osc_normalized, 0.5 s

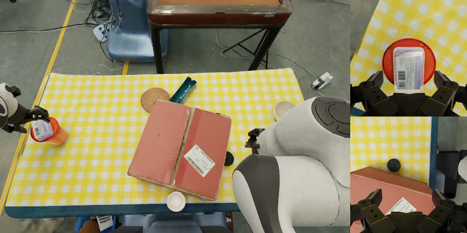R 327 -253 321, 0 0 -100, -100 2 0, 85. L 505 530 172, 0 0 -100, 47 -88 0, 85. Camera 228 -34 876, 40 0 -91, -1 -100 -1

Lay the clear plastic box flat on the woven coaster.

[0.000, 0.000, 0.000, 0.000, 0.000, 0.000, -1.00, 0.001, 0.002, -0.086, 0.000, 0.000, 0.000, -1.00]
